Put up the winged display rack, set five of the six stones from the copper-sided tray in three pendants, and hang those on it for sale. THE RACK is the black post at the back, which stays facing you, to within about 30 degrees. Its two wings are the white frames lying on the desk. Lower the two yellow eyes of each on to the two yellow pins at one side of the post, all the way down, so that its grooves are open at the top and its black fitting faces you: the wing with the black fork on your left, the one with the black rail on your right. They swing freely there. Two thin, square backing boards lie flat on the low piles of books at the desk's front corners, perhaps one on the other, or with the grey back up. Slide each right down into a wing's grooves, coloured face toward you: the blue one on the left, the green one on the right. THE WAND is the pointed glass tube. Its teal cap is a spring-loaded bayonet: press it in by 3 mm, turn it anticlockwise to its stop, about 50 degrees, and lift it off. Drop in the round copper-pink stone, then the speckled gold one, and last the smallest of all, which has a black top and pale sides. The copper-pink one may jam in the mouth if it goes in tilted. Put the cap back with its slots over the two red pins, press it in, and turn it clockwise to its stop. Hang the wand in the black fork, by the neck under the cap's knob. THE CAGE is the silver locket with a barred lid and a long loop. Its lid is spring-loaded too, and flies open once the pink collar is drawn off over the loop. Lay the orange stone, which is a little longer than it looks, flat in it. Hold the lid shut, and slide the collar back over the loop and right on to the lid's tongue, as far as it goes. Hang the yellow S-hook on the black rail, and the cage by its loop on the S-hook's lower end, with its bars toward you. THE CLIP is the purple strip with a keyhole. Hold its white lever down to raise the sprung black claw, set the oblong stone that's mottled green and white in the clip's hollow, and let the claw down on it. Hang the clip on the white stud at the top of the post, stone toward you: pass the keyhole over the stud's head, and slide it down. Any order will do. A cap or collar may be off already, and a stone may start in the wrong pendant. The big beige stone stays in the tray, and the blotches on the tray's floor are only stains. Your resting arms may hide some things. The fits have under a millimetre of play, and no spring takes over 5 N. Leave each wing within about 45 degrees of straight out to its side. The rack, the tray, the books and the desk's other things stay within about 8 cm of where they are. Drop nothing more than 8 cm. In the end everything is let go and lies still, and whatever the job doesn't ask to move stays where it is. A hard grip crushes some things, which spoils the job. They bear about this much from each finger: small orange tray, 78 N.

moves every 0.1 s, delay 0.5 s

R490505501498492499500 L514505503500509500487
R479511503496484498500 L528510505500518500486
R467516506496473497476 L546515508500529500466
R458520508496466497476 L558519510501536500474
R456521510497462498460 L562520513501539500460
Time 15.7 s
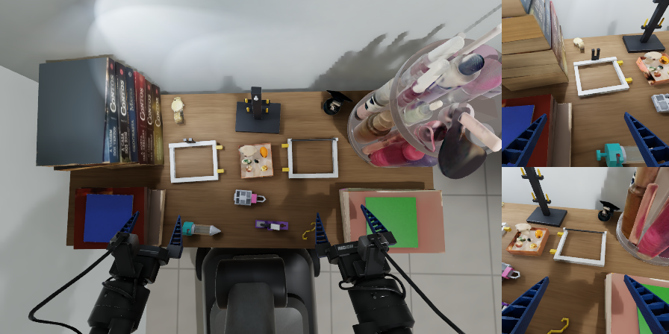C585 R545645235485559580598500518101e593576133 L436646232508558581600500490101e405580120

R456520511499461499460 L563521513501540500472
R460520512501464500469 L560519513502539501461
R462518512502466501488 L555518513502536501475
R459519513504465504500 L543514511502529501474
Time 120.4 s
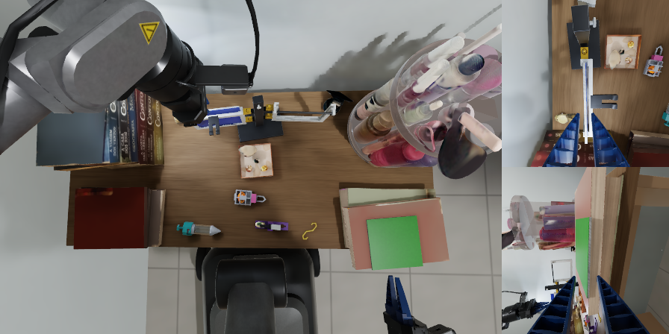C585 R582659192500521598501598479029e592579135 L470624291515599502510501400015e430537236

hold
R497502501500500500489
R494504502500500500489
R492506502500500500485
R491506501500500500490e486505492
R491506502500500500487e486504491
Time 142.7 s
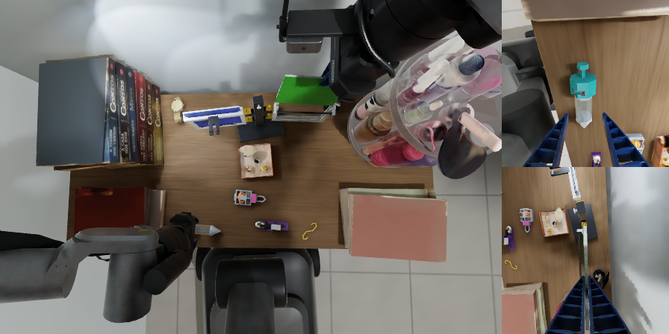C585 R526604295478598501506500600004e572532237 L455663219504600500508499600044e394559217

hold
hold
hold
hold
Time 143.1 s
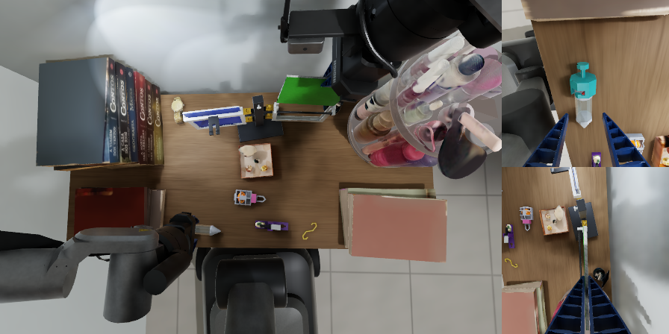C585 R526603295479598501505500600004e572531237 L455663219504600500508499600044e394559217

hold
R500502500
R500504500
R500505500
R500506500
R500506501
R500506500e498494500
R500506500e498493499
R502503501
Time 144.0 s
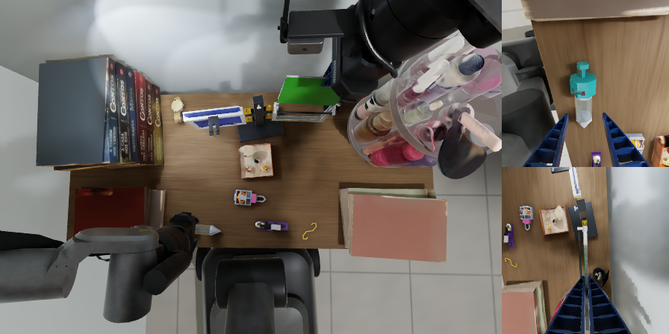C585 R527603295479598501505500600004e572531237 L455663219504600500508499600044e394559217

R501503501
R501503500
R501503500
R500503500
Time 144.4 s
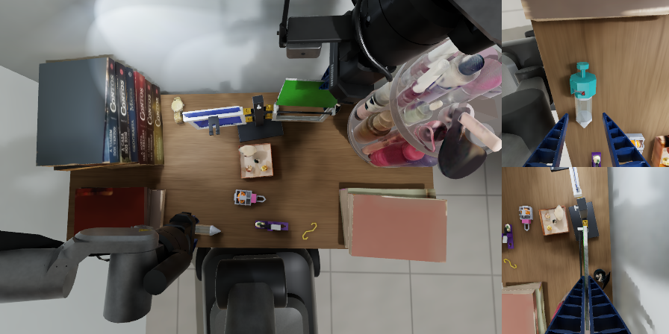C585 R526606294479598501505500600004e572531237 L455663219504600500508499600044e394559217

R498503500499500498497
R497503500499500497497e490493503
R496503500500500496497e489491502
R498502501501500496497
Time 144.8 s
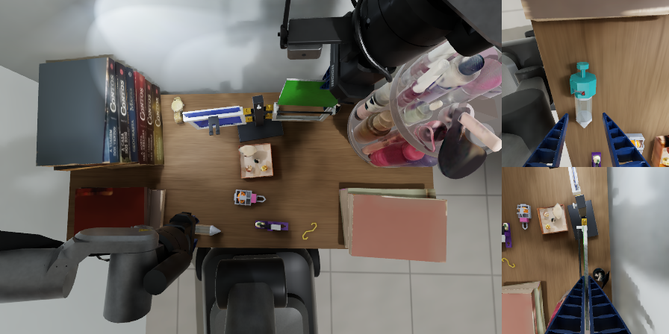C585 R527607295479598501505499600004e572530237 L455663219504600500508499600044e394559217

R497502500500499497497
R498502500
hold
hold
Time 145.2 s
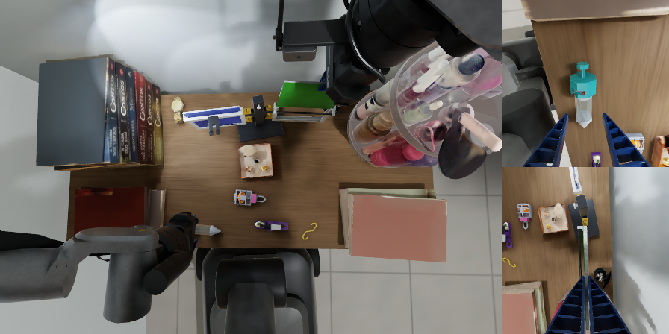C585 R526608295481598501505500600004e570530237 L455663219504600500508499600044e394559217

hold
R500507500500500500507
R500513500
R500518499
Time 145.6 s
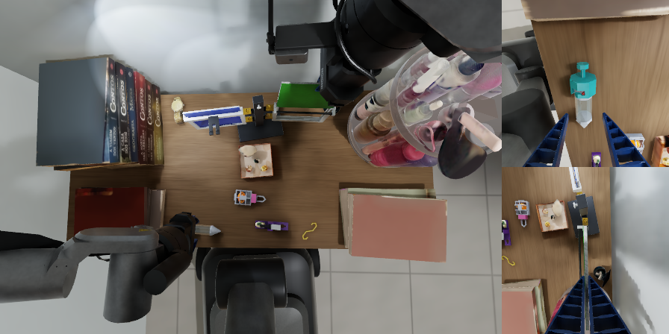C585 R525608294485599501504500600004e567529238 L455663219504600500508499600044e394559217

R500521499
R500522499
R500522499
R500521499
R500521499
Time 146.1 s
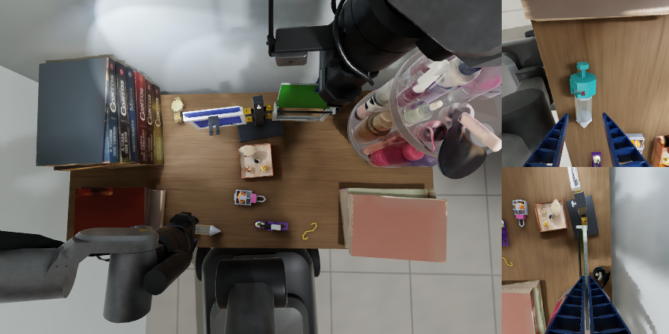C585 R525611295485599501505500600004e567530238 L455663219504600500508499600044e394559217

R500521499
R500521499
R500521500
R500521499
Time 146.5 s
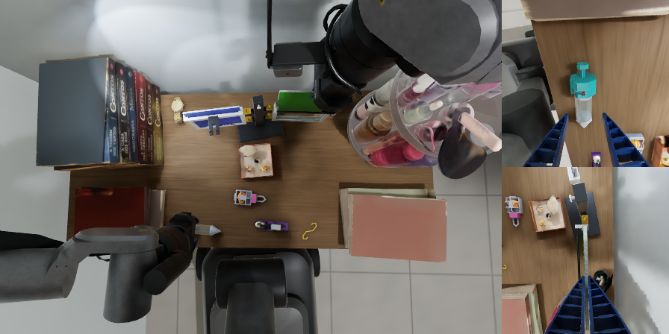C585 R525619295485599501504500600004e567534239 L455663219504600500508499600044e394559217

R500516499
R500512499
R500506500
R500503500
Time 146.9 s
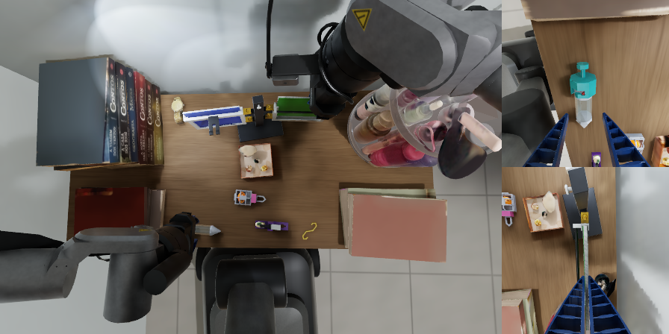C585 R525627295485599501504500600004e566538240 L455663219504600500508499600044e394559217

hold
hold
hold
R500501499500501500514
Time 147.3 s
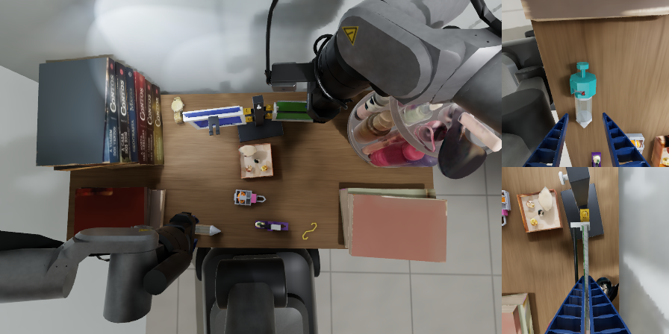C585 R525633295485599501504500600004e565541240 L455663219504600500508499600044e394559217

R500500500500501500510
R500500500500500500506
hold
hold
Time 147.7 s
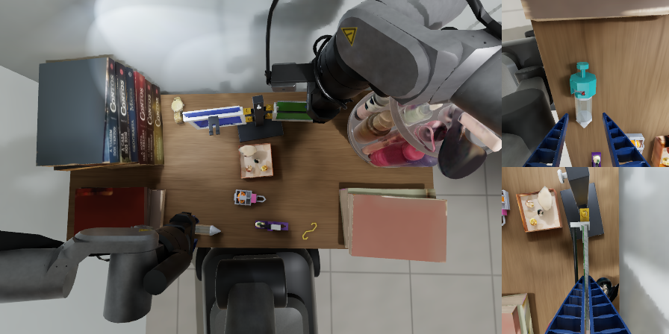C585 R525633295485599501504500600004e565541240 L455663219504600500508499600044e394559217

hold
L500509499
L501518498
L501523497
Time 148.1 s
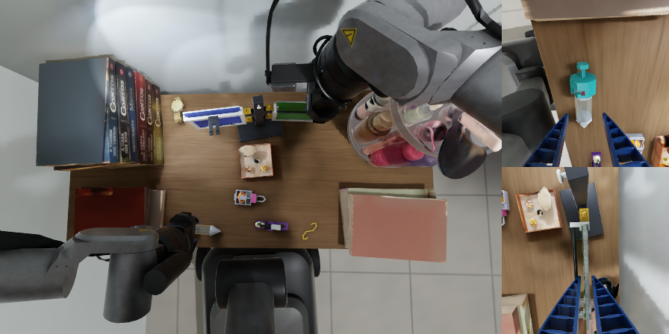C585 R525633295485599501505500600015e565541240 L455663219504600500508499600044e394560217

L501523497
L500516498e500515493
L499508498e498510493
L500503500499500500460
L500501501500500500460
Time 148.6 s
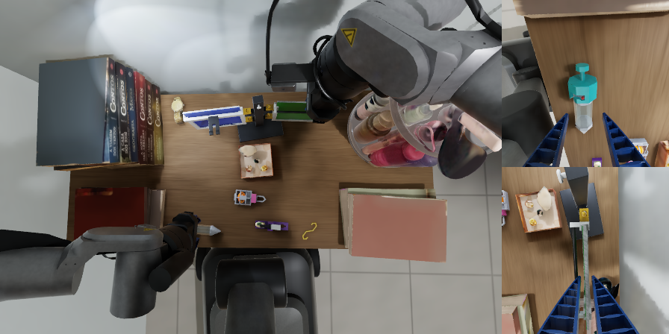C585 R525633295485599501505500600015e565541240 L455667219504600501508499600044e394563217

L500500501500500500470
L500500501500500500476
L500500500500500500475
L500500500500500500475
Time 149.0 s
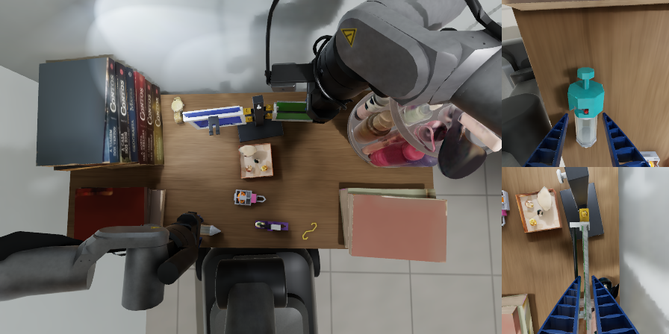C585 R525633295485599501505500600015e565541240 L455672218504600500508500600038e395567215

hold
R500492500 L500492500
R500484500 L500484500
R499478499501493500500 L499473502
R496477498502485500500 L499467502
R493486495503473500500 L500468509507507499490
R491494493505465499500 L501472515512514499490e489487494
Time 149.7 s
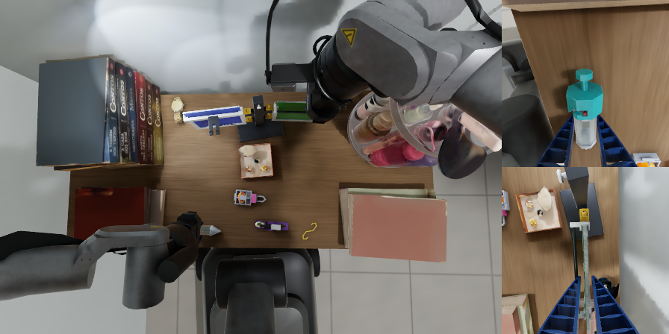C585 R525633294485599501505500600015e565541240 L455672218504600500508500600026e395567215

R490500491505461499500 L501477521519523499490e487492490
R490500491505460499500 L502481526525528497490
R490501491504460499500 L500484524525530498490
R490501490504460499500 L501486522525529499490
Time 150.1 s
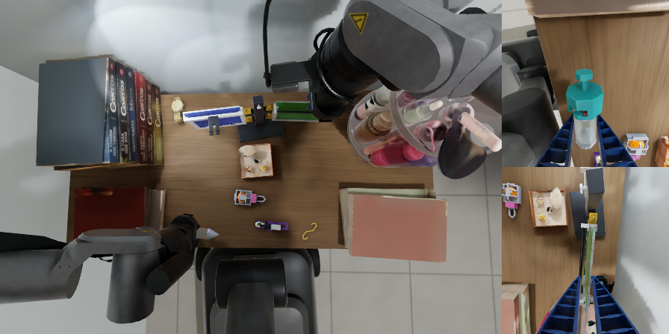C585 R524626293485599500488498599015e566537239 L455662218504600501510499599026e393561216

R489501490504461499500 L503488522526528501490
R489501489504461499500 L503491519526527503490
R489502489504463499500 L507494519529526505490e487520471
R488502488504464499500 L509497520533525507490e490530468
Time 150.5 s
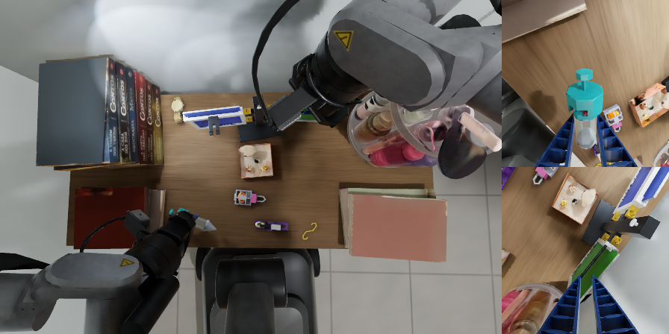C585 R520625290487599499435492576015e567536239 L457652229512595529543469585026e388557212

R485502485504459499508 L511501515532520508490
R483502483504454499508 L514504511532518510490
R482502482503455499514 L518508505534515512490
R481502481503457499510 L520510501536514514490e519552475
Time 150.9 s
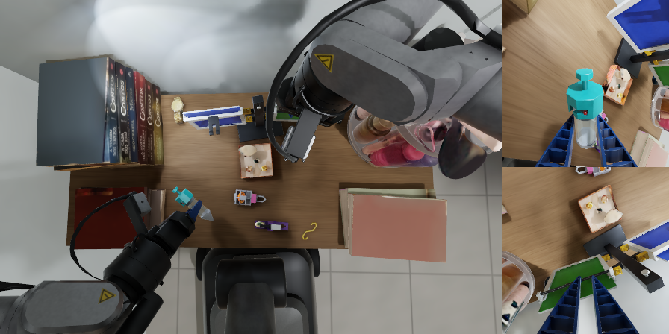C585 R516626285490599499404490527015e566537239 L460646240528578556573444540026e382558204

R480503481503458500514 L523514492535512517490e525554470
R480502480503459500510 L521517490535508519490
R480502480503461499513 L519515488526505516490
R479502480503461499509 L515513488516503512490
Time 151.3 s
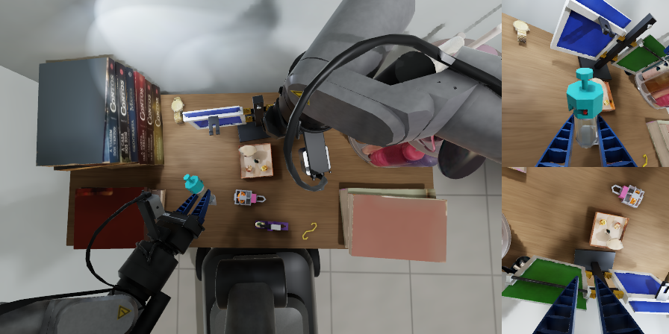C585 R511627279492600499407492464024e565537240 L465644247540548578585449488026e383572195

R477502477502458499505 L507507493508501506490
R475503475502456499500 L502503497e501505488
R474503474502457499500 Le497501489
R475503474502459499500
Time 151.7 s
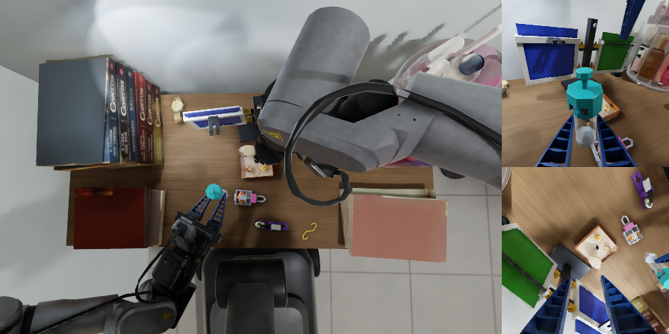C585 R504628271494600499445495417041e563538240 L475649245545516588589488457026e393591187

R474502473502459499500
R473503473501459499500e472495501
R471503471501458499500e468495500
R471504470501457498500
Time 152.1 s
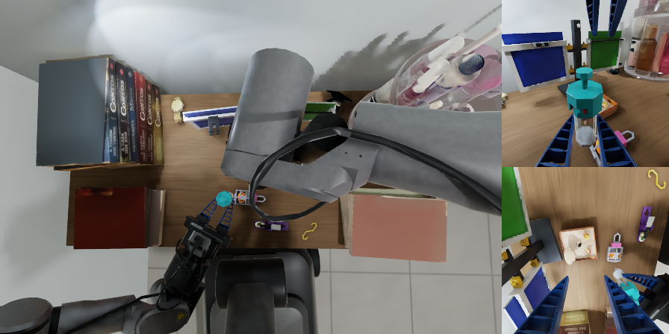C585 R495629261496600499504499400047e556538241 L478652243546511588589499454026e399597184

R476503475501467498500
R483502483501478499500
R492500494501489500500
R497500499
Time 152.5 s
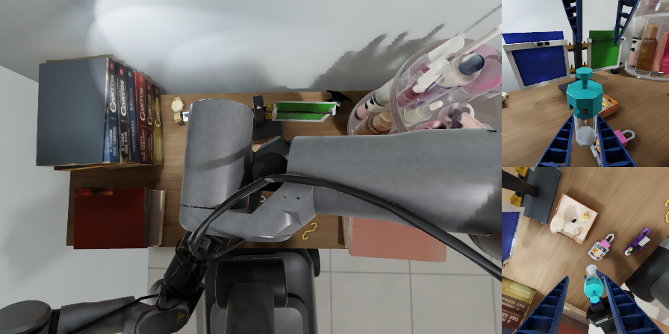C585 R484631250498600499561500421047e547538242 L477652243545511588589499454026e398597183

hold
hold
hold
R499510501
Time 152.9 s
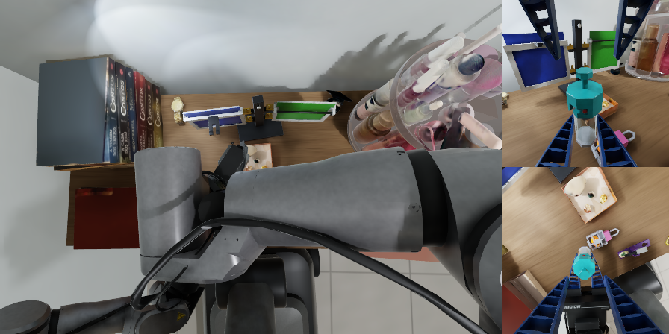C585 R476632241500600499588499453047e537538241 L477652243545511588589500454026e398597183

R499520501
R501526499
R501525499
R501517499
R501509499
R501503500500500499460
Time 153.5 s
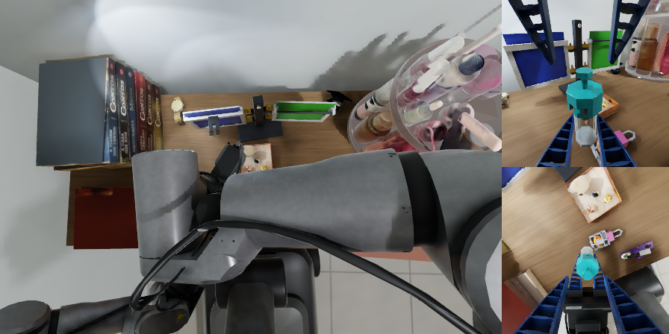C585 R475634241500600500589500454047e536540241 L477652243545511588589500454026e398597183

R501502499500500499460
R500501499500500500466
R500501500500500500466
R500501500500500500466
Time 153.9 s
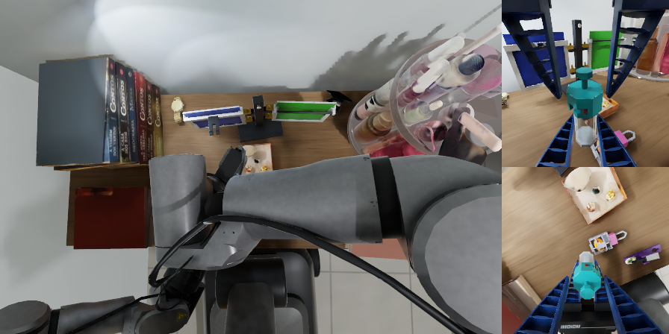C585 R476642241500600500589500454047e535544241 L477652243545511588589500454026e398597183

hold
R500503500
R500504500
R500505500
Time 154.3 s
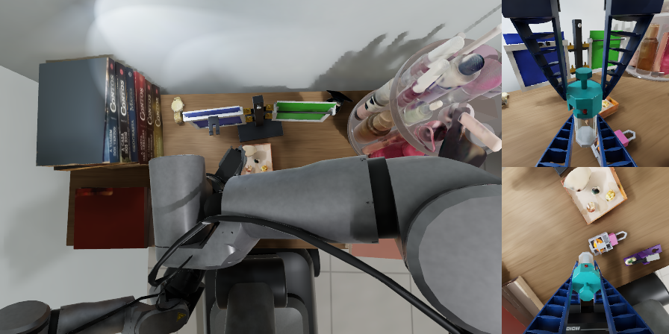C585 R476643241501600500589500454035e534545241 L477652243545511588589500454026e398597183

R500506500
R500505500500493500490
R501503501500486500490 L501498500
R502502499504483500490 L502497501
R502502499504490500490 L502497501
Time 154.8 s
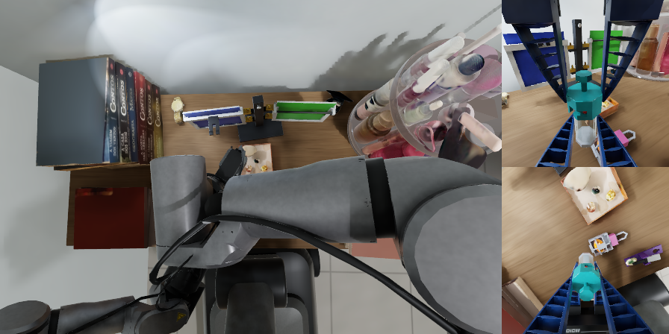C585 R476643241501600500589500454035e534545241 L477652243545511588589500454026e398597183

R502502500501497500490e493485499 L502497500
R502502500e493487499 L501497501
R502501501 L501497501
R502502501 L501497501
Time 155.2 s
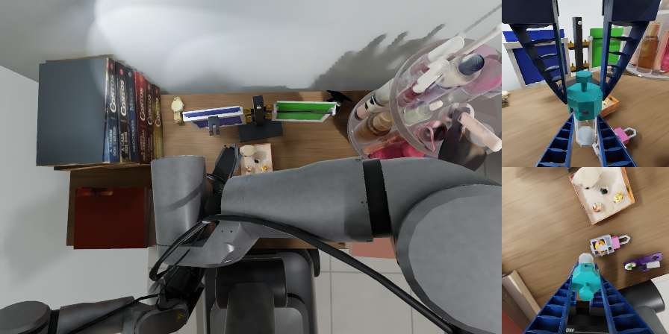C585 R475644241500600501594500467035e534545241 L477653243545512588589500455026e398597183

R501502501 L501498501
R501502501 L501498501
R501502501 L501498501
R502502501 L501498501
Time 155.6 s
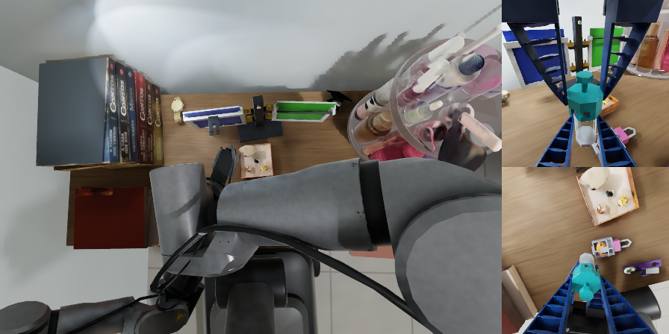C585 R475644241499600503596502472035e532541240 L477653243545512588589500454026e398597183

R502502500
R501502500
R501502500
R501503500
R501503500
R502504501499503500490 L500500500500506500490
R502505501497507500490 L501500499500511500490
R502504500498505500490 L500500499501513501490
R502503501 L500499500501513501490
R502503501e504509501 L500499500501513501490e490488506
R502503501e504510501 L500499500501513500490e491489504
R501504501 L498499500501507500490
R501503501 L498499501
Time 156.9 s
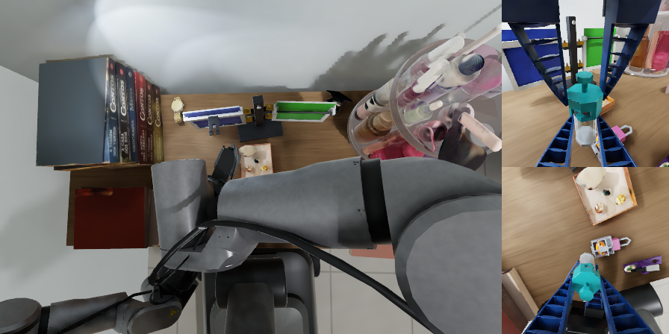C585 R475644241499600501594501467035e533542240 L477653243554512584584499446026e396594186

R501503501500500500514
R502503501500500500514
R502503501500500500512
L493513499497499503490
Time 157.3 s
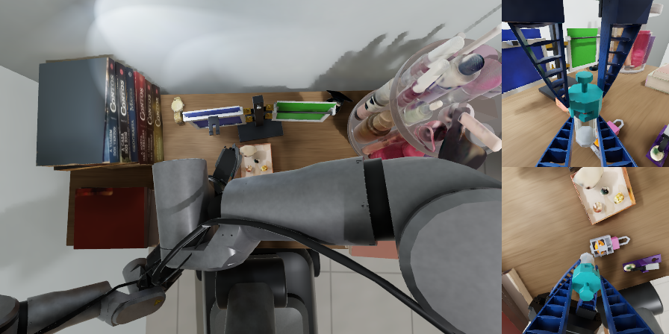C585 R476644241500600501594501467035e534544241 L478653242568512573573499432026e392589189

L494510498497499502490
L496506499
L497504499
L499502500
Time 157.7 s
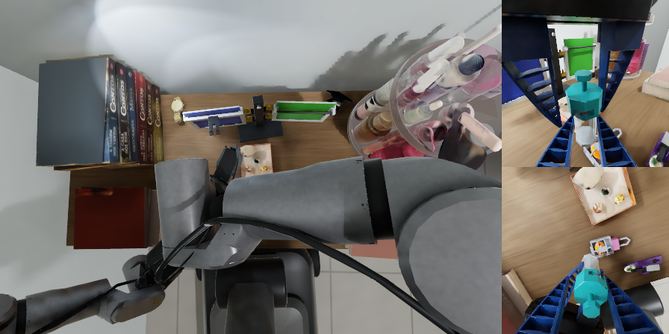C585 R476645241500600501594501467047e534544241 L479649243569508572572500431026e392589190

hold
R500500500500509500500
R499499500500517500500
R500499500500525500500
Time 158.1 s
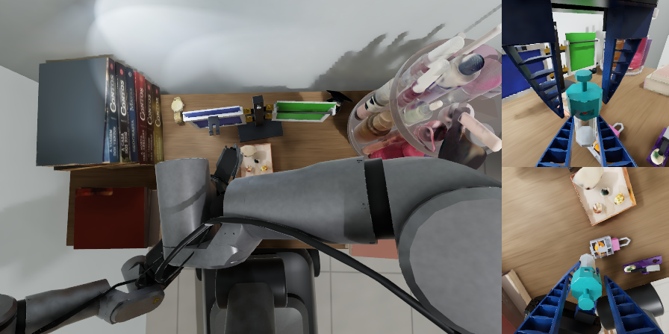C585 R476645241499600501594501467047e534544241 L478651243568510572573499431026e392589189

R500498500500532500500
R500498500500534500500
R499498500500534500500 Le498502493
R499498500500526500500 Le498502492
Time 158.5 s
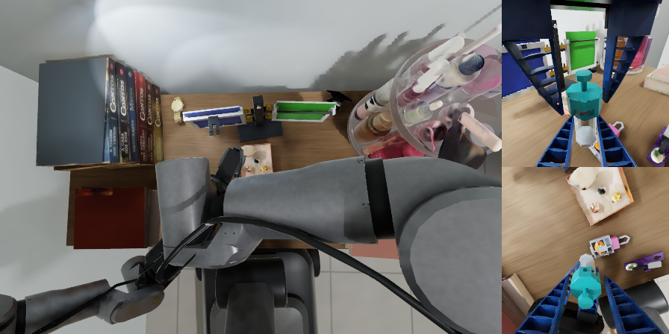C585 R476645241499600501591501458047e534544241 L478652243568511572573499431026e392589189

R499497500500517500500e503504500
R499498500500508500500e503505500
R499499499
hold
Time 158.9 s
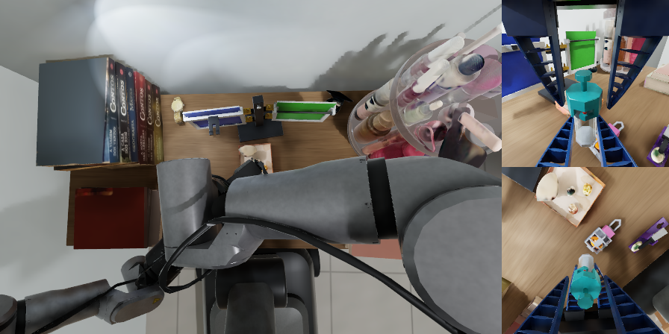C585 R476645241500600501561501421047e535544241 L478652243568511572573499431026e392589189

hold
hold
hold
hold
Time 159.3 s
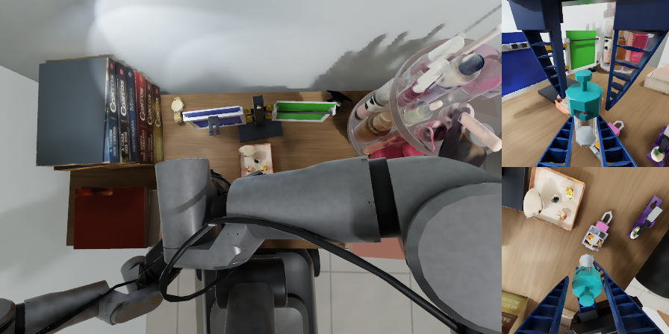C585 R476645241500600501543501410047e535545241 L478652242568511572573499431026e391589188

hold
hold
R500500500499499499500
hold
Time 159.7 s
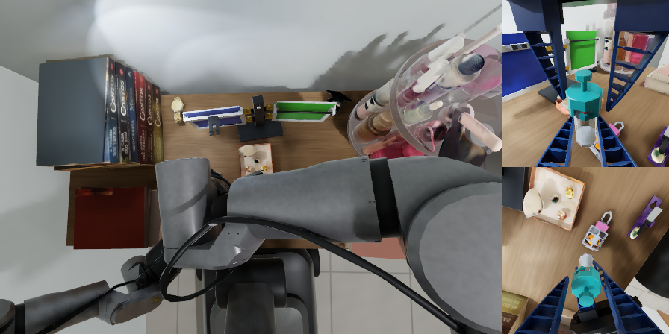C585 R476644241500600501543501410047e535545241 L478652243568511572573499431026e391589187

R499500500499499499500
R499500499499499499460
R499500500500499499460
R500500500500500500466
R500500500500500500466
R500500500500500500466
hold
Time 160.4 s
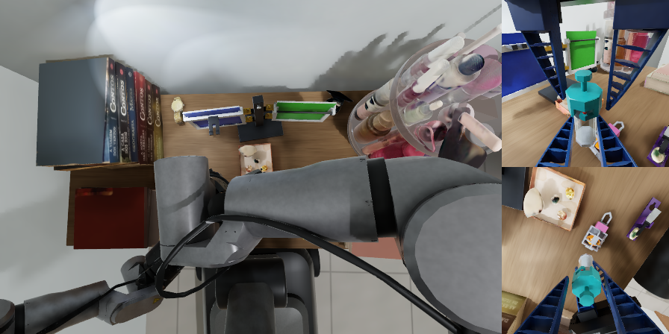C585 R476644241501600500544500410041e535545241 L478652243568511572573499431026e391589187

R500503500500499500490
R500505500500498500490
R500504499499489500490
R500503499499479500490
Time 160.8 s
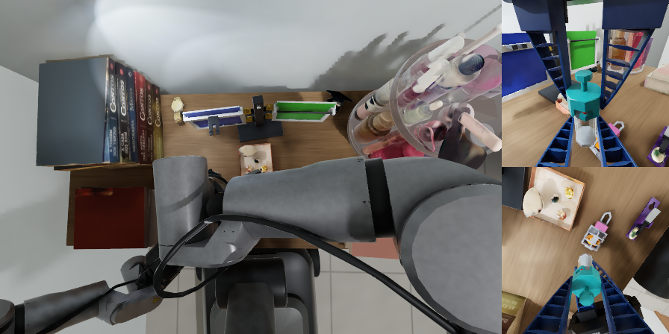C585 R476644241502600500544499410035e534546241 L478652243568511572573499431026e391589187

R500502500499475500490
R501502499499474500490
R501502499500480500490
R501501500500486500490
R501501500500493500490
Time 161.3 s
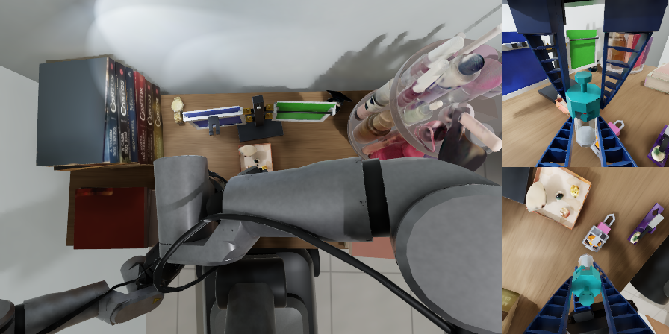C585 R476645241502600500556499417035e534546241 L478652242568512572573499431026e391589187

hold
hold
hold
hold
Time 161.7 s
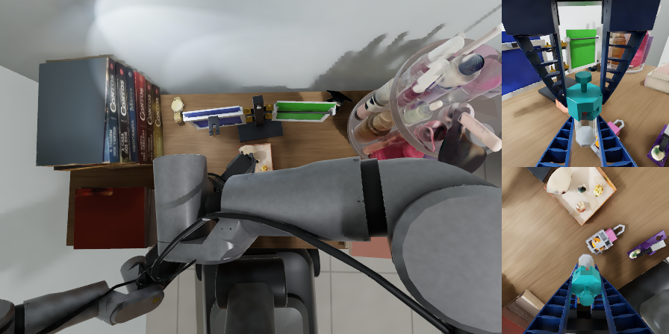C585 R476645241501600500580499440035e534546241 L477652242568512572573499431026e391589187

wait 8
R501498500500502501490
R501495500500504502490
R500490501500503502490
R500487501 L499502500
R500490500 L498504499
R500490500 L498505499
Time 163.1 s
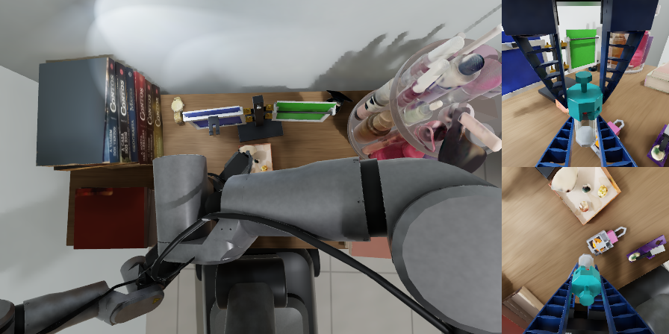C585 R476645241501600500581499442035e534546241 L478652242568512572573499431026e391589187

R500487500 L499504499
R500490500 L499503499
R499496500 L500502499
hold
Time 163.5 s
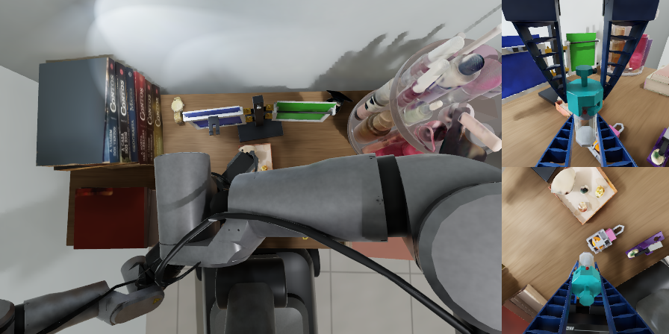C585 R476642241499600499580500440035e536544241 L478651243568510572573499431026e391589187

hold
hold
hold
R513496503500503500490
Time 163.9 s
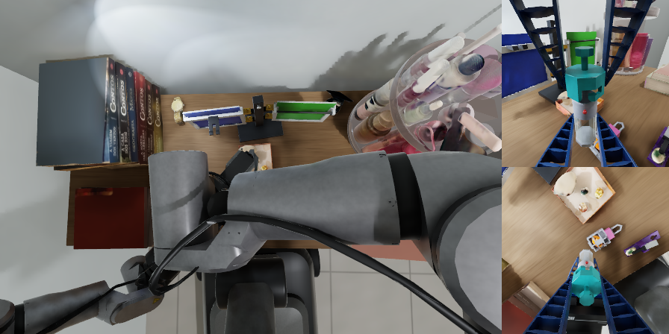C585 R476639241499600500580500440035e537542241 L478651243568511572573499431026e391589187

R527493507500505500490
R541502512500507500490
R549513512500509500490
R552530511500509499490
R549540510500509499490
R548545507499509499490
R548545507499508499490
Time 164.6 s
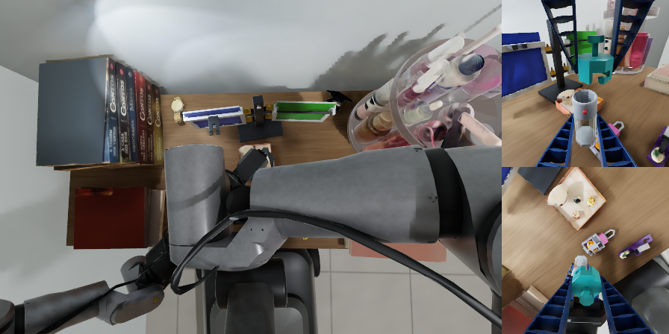C585 R483637243499600500577501436035e543541242 L478652243568511572573499431026e391589187

R540543506499507499490e527531490
R532540505499506499490e521533489
R516535500499504500490
R507530499
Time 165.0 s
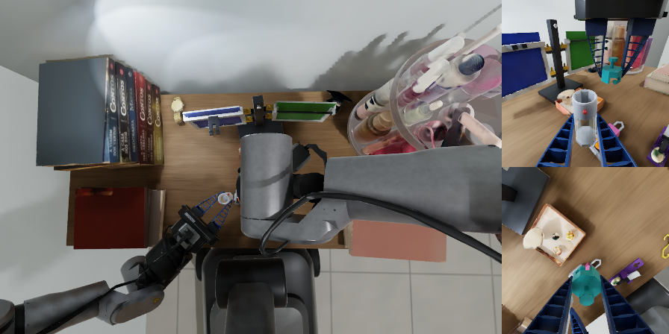C585 R501648249499600501568501427035e558545241 L478652243568511572573499431026e391589187

R501521498
R502515498
R501507499e502509497
R501503499e503506497
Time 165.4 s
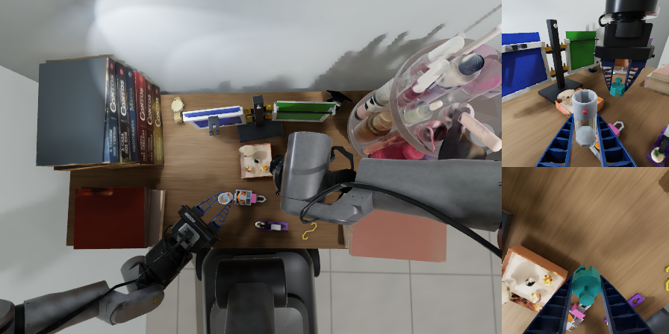C585 R516665252500600500562500421035e567555238 L478652243568511572573499431026e391589187

hold
hold
hold
hold
